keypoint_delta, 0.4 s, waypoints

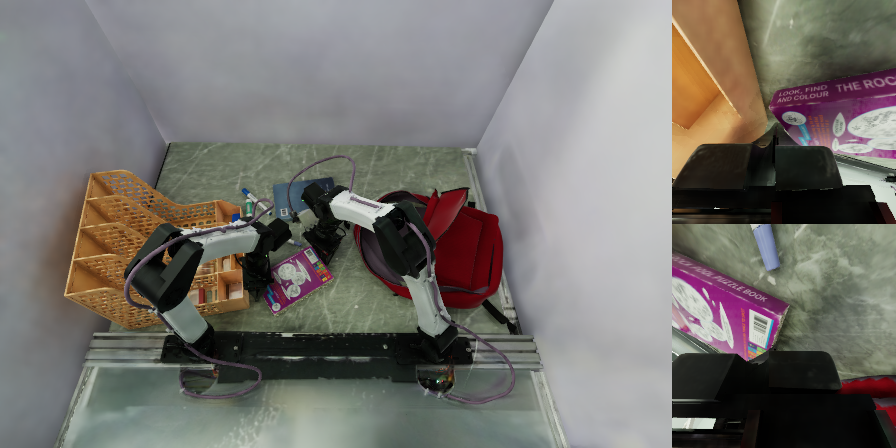R -8 945 443, -27 94 -19, 59 32 74, 0. L -197 940 329, -18 98 -12, 96 20 19, 0. Camera 960, 3 85 52, 100 -3 0

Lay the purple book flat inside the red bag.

R528496478486494498488496495 L528491505542501529541509529
